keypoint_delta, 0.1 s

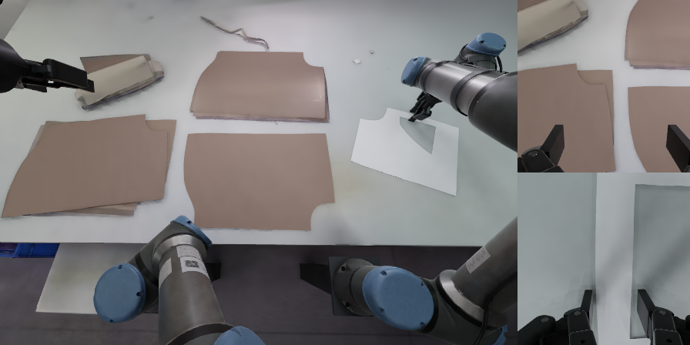R 611 732 538, 0 100 0, -36 0 -93, 41. L -369 323 308, 1 87 49, 100 0 -1, 88. Camera 746, -1 93 37, 100 1 0

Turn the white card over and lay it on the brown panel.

R500500500498500496502500504
